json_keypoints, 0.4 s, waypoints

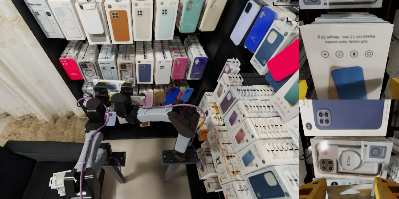R 316 71 568, 99 -15 -6, -6 -1 -100, 50. L 302 203 569, 100 -6 -1, 1 0 100, 93. Camera -245 -3 1192, 60 -5 -80, -5 -100 2
{"right": {"points": [197.5, 89.2, 574.9, 318.0, 71.3, 602.4, 313.7, 70.7, 532.8]}, "left": {"points": [182.7, 209.8, 569.4, 302.9, 202.3, 625.0, 302.1, 202.8, 512.1]}}

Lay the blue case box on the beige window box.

{"right": {"points": [187.0, 95.3, 574.9, 308.0, 82.4, 600.3, 303.9, 81.6, 535.0]}, "left": {"points": [182.7, 210.4, 569.6, 303.0, 203.3, 625.0, 302.0, 203.6, 512.0]}}
